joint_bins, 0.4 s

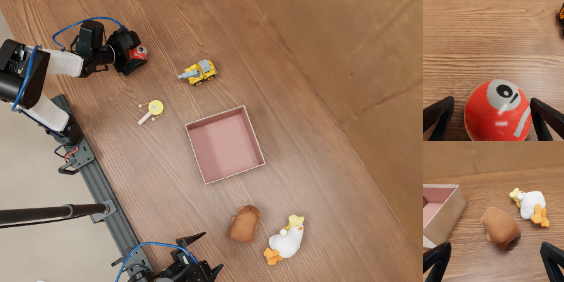R joints -1 2 11 -32 -4 5, 216 -248 157, 92 3 -38, -1 -100 -9, 93. L joints 40 95 26 21 30 29, 311 401 30, 76 -1 -65, -1 -100 0, 80. Camera 282 -126 1129, 8 14 -99, 87 -49 1

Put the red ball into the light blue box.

128 128 128 128 128 128 255 128 128 128 128 128 128 219
